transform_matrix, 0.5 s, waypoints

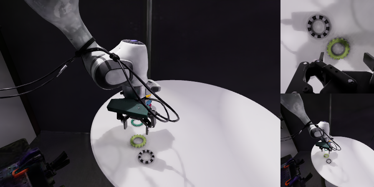R 515 -109 62, -1 -1 -100, -43 90 0, 88. Camera 186 -479 509, 60 63 -49, 72 -70 -1
matrix: -0.903 -0.429 -0.008 0.515 -0.429 0.903 -0.008 -0.109 0.011 -0.004 -1.000 0.062; gripper: 0.088

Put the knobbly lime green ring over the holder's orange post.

matrix: -0.903 -0.429 -0.005 0.520 -0.429 0.903 -0.004 -0.111 0.006 -0.002 -1.000 0.009
